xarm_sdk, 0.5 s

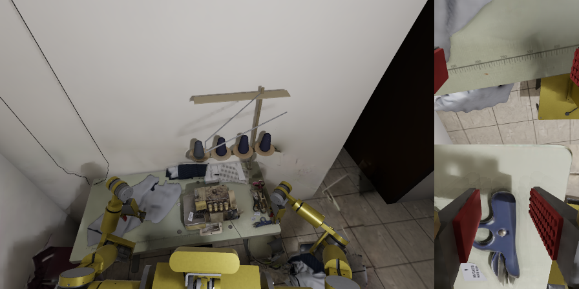R 489 -354 46, -1 -1 -100, -98 -20 1, 38. L 402 435 165, -2 1 -100, -3 -100 -1, 83. Camera -104 -35 1294, 70 2 -72, 3 -100 0
right.set_servo_cartesian([489.2, -353.7, 46.2, 179.6, -0.2, -78.2])
right.set_gripper_position(387)
left.set_servo_cartesian([401.9, 434.7, 164.8, -179.3, 1.2, -1.7])
left.set_gripper_position(850)

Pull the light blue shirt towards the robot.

right.set_servo_cartesian([492.5, -367.0, 111.0, 179.7, 0.0, -78.3])
right.set_gripper_position(819)
left.set_servo_cartesian([402.0, 434.6, 165.0, -179.4, 1.1, -1.8])
